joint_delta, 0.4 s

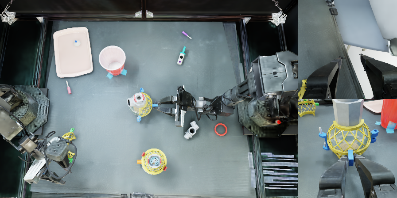R joints 1 22 60 8 -68 -2, 14 -49 47, 9 96 -26, 100 -10 0, 8. L joints -45 -26 61 -13 5 -28, -240 245 134, -57 -52 -63, -81 26 52, 27. Camera -207 -15 934, 27 -1 -96, 0 -100 1

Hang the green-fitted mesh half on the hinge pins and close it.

R500500500500500500492 L305432495786774115500
